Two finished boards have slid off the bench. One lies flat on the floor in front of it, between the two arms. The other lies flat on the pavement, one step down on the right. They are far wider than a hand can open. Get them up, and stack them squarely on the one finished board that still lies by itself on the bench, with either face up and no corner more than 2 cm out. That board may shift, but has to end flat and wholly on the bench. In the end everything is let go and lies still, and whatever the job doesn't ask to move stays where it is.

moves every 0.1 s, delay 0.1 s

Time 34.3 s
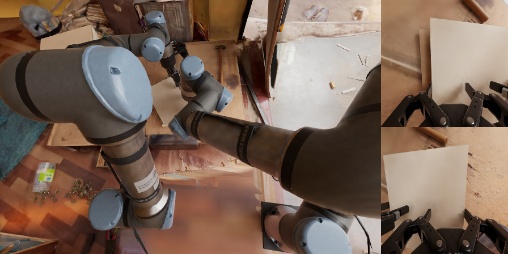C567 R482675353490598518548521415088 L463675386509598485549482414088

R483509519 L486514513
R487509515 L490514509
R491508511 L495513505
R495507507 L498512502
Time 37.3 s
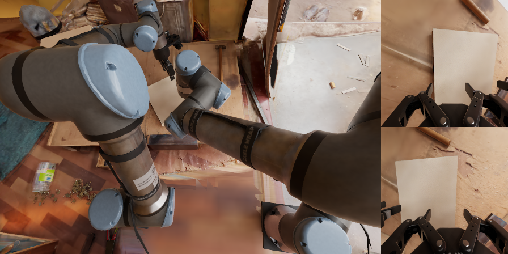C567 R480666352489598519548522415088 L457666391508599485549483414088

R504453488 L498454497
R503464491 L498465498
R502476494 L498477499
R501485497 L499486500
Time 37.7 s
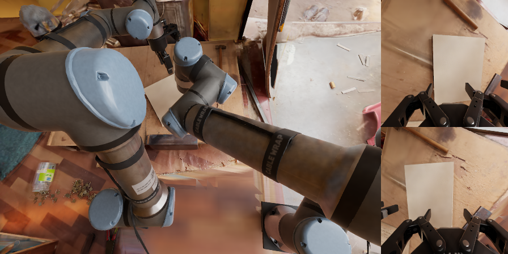C567 R481654348489598519548522415088 L457654390508599485549483414088

R500491499 L499493500
R500495500 L499496501
R500497500 L499498501
R500498500
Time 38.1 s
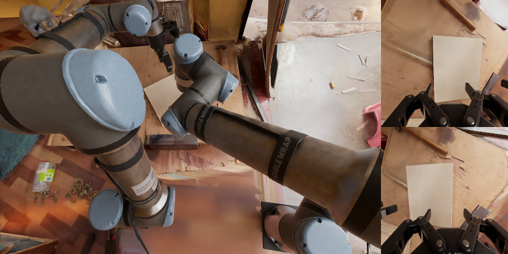C567 R481652348489598519548522415088 L457652390508599485549483414088

R500498500
hold
hold
hold
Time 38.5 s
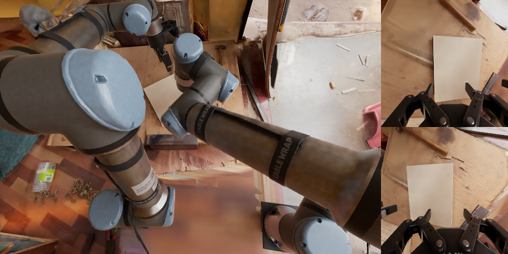C567 R481651348489598519548522415088 L457651390508599485549483414088

hold
hold
hold
hold
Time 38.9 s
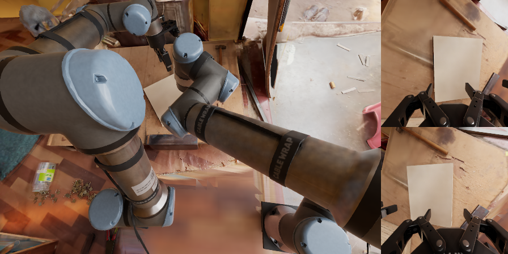C567 R481651348489598519548522415088 L457651390508599486549483414088

hold
hold
hold
hold
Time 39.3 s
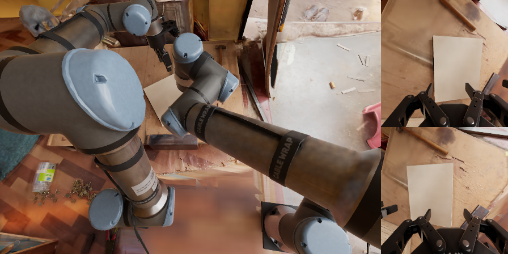C567 R481651348489598519548522415088 L457651390508599485549483414088

hold
hold
hold
hold
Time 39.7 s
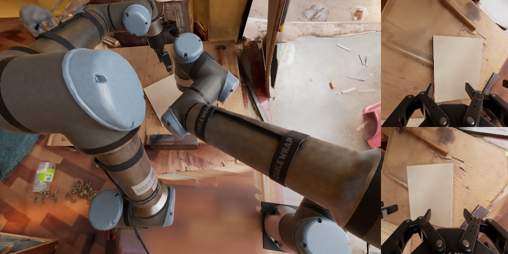C567 R481651348489598519548522415088 L457652390508599485549483414088

done
